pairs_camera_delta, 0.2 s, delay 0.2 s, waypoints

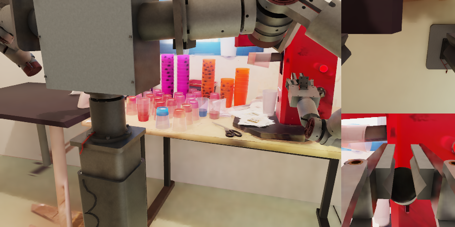R 477 -139 988, 27 -52 81, 96 7 -27, 15. L -501 -114 1264, -1 96 28, 94 11 -32, 82. Camera 456, -1 -95 -30

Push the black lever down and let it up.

R: position x=-2 y=+24 z=+0 rotation rx=+0.2 ry=-0.5 rz=+0.8 grip=-1 | L: position x=+0 y=+0 z=+0
